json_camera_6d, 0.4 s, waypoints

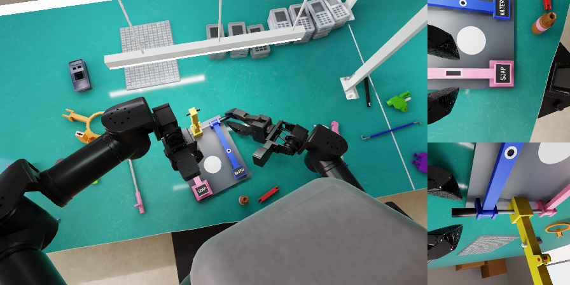R 53 -88 880, -78 -32 54, -22 -67 -71, 39. L -79 73 796, 13 49 86, -90 42 -10, 43. Camera 861, 0 -27 -96
{"right": {"position": [0.053, -0.088, 0.880], "rotation": [-0.586, 0.673, -0.451, -0.222, -0.669, -0.710], "gripper": 0.039}, "left": {"position": [-0.079, 0.073, 0.796], "rotation": [0.414, 0.765, -0.493, -0.901, 0.421, -0.104], "gripper": 0.043}}

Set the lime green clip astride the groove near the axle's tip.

{"right": {"position": [0.084, -0.078, 0.862], "rotation": [-0.593, 0.665, -0.454, -0.221, -0.676, -0.703], "gripper": 0.040}, "left": {"position": [-0.079, 0.073, 0.796], "rotation": [0.415, 0.765, -0.492, -0.901, 0.422, -0.104], "gripper": 0.044}}
